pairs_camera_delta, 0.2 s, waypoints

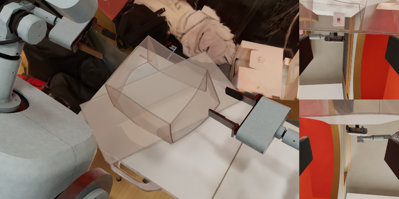R 212 10 928, -77 -44 47, -62 68 -39, 88. L -151 -189 1085, 89 45 -6, 42 -75 51, 88. Camera 1024, 0 -50 -87

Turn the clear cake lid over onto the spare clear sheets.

done
